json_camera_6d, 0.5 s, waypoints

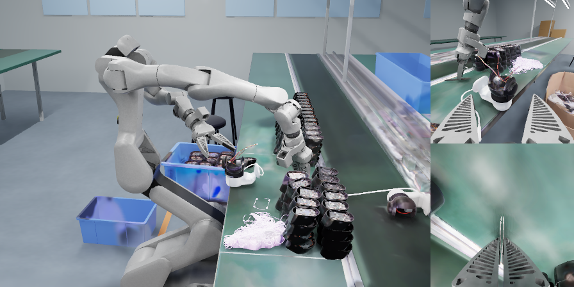R 357 146 1796, 29 76 58, -69 -25 67, 6. L 22 36 1839, 53 61 -59, -82 19 -53, 119. Camera 776, 0 -94 -34
{"right": {"position": [0.357, 0.146, 1.796], "rotation": [-0.656, 0.604, -0.452, -0.695, -0.249, 0.675], "gripper": 0.006}, "left": {"position": [0.022, 0.036, 1.839], "rotation": [0.213, -0.766, -0.607, -0.823, 0.194, -0.534], "gripper": 0.119}}

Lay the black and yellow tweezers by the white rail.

{"right": {"position": [0.357, 0.149, 1.798], "rotation": [-0.653, 0.605, -0.456, -0.699, -0.248, 0.671], "gripper": 0.001}, "left": {"position": [0.022, 0.036, 1.839], "rotation": [0.213, -0.767, -0.606, -0.824, 0.193, -0.533], "gripper": 0.120}}
